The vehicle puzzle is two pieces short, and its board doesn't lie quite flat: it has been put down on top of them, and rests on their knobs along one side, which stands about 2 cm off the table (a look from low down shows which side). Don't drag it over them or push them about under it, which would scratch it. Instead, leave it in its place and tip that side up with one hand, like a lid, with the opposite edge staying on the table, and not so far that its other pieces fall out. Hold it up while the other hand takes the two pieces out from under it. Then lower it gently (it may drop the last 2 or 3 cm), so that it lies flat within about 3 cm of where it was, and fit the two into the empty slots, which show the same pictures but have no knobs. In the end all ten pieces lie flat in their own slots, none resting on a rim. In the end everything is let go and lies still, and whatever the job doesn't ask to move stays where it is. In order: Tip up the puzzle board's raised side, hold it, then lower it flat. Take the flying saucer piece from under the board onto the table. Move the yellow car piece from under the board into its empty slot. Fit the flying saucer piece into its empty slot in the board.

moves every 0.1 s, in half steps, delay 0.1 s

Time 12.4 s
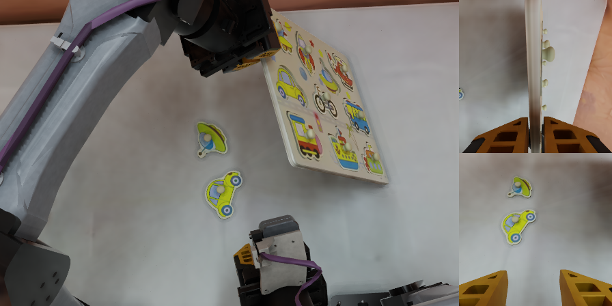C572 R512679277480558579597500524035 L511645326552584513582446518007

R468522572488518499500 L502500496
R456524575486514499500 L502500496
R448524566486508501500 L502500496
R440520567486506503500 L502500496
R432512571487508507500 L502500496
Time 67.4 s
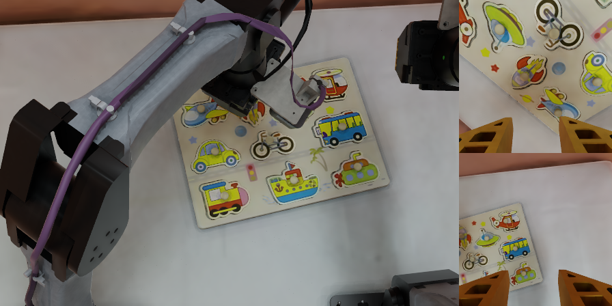C572 R558641324503586551600499496033 L506677328510599509449513415031

L460466501506444474500
L460466501506446474500
L460468503506446474500
L480474504506460478500
L484476505506464480500
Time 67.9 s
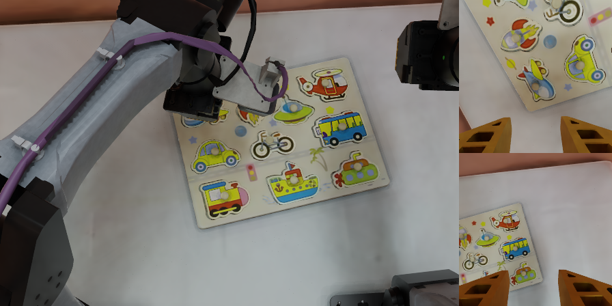C572 R558641324503586551600499496033 L494673326513598515478518404032

L488478505506466480500
L482478505504466480500
L489478507505474482500
L495478510505478484500
L500482506505480484500
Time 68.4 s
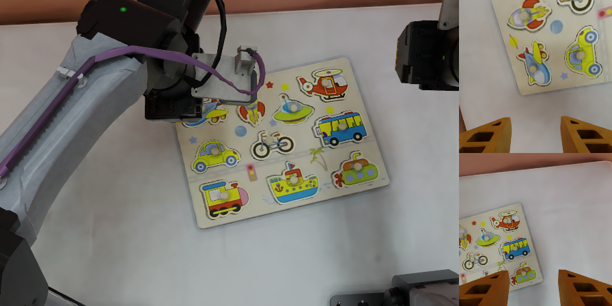C572 R558641324503586551600499496033 L487671325515597521499521402032

L498484506503480486500
L496482506505482486500
L497480508505482486500
L495480508505482486500
L499482508505484486500
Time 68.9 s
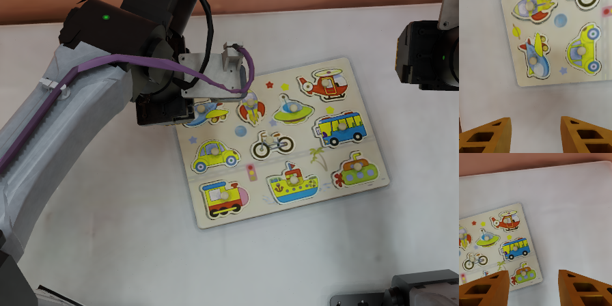C572 R558641324503586551600499496033 L484670324515596523509522403032

L503484510505488486500
L509486511505492488500
L513486511505494488500
L515488511505496490500
L513488511505496490500
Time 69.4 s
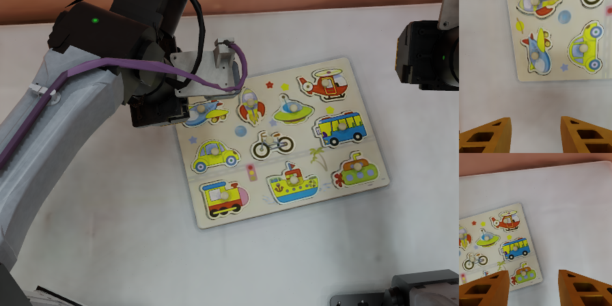C572 R558641324503586551600499496033 L482669324516596524514522403032

L513488511505496490500
L513488509503496490500
L509490507503498492500
L506490504
L504492504
